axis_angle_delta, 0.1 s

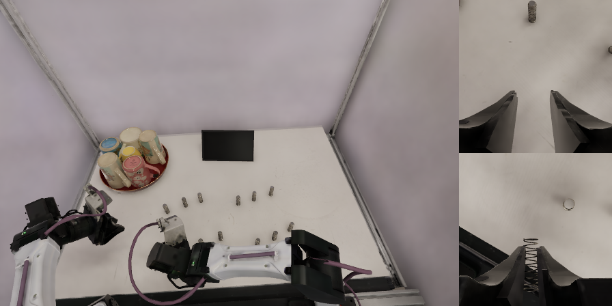R 142 133 92, 51 45 -73, 45 -87 -21, 14. L 246 305 158, 58 -59 -56, -70 -71 2, 36. Camera -105 -46 859, 66 -1 -75, -5 -100 -3

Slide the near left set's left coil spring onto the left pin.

right position: 0.5 -0.8 1.4; rotation: -0.02 0.79 -0.61 16.3; gripper: 0.0
left gripper: 3.6
